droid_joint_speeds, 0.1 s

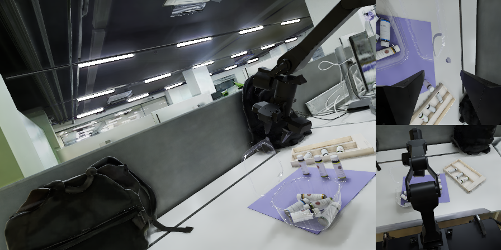R joints -1 97 75 -35 -4 -82, 431 3 215, 54 6 -84, 83 -15 53, 60. Camera -24 583 398, 86 -51 -6, -49 -78 -38

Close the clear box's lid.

[0.02, 0.09, 0.06, 0.05, 0.08, -0.56, 0.30]
